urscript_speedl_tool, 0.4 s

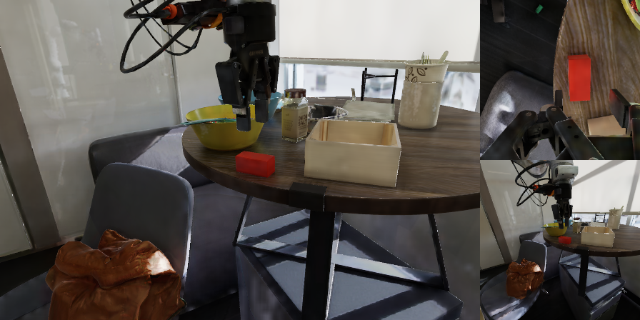R 14 119 468, 0 100 0, 55 0 83, 52. Camera 207, -2 37 93, 100 5 0

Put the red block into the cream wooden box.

speedl(in_tool([-0.001, 0.001, 0.111, -0.01, 0.00, -0.08]), a=5)
rq_move(102)
